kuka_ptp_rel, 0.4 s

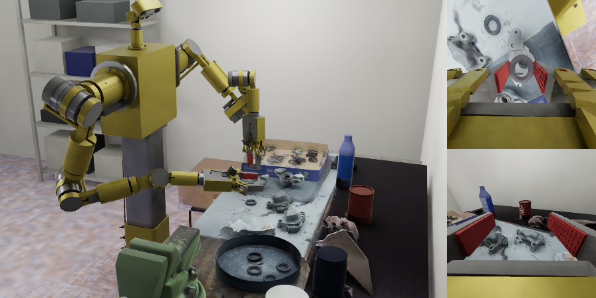R joints -116 98 -135 114 -53 -17 -148, 502 -88 157, 87 48 -11, 47 -88 -6, 81. L joints -131 -84 154 -112 -43 114 42, 398 185 104, 6 -8 -100, -84 54 -9, 39. Camera 947 -1674 879, -32 88 -34, 94 34 0

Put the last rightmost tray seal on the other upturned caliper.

R: GRIP(82.7)
L: PTP_REL {A1 7.29, A2 -3.19, A3 -2.42, A4 0.89, A5 8.71, A6 1.77, A7 4.83}
L: GRIP(39.4)
